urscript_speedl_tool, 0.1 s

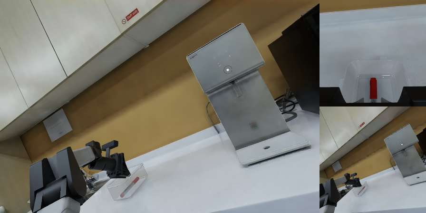R -281 203 770, 37 57 73, 89 2 -46, 31. Camera 267, 2 -4 100, 89 45 0

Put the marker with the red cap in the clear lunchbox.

speedl(in_tool([0.035, 0.038, -0.159, -0.05, -0.03, -0.01]), a=5)
rq_move(150)
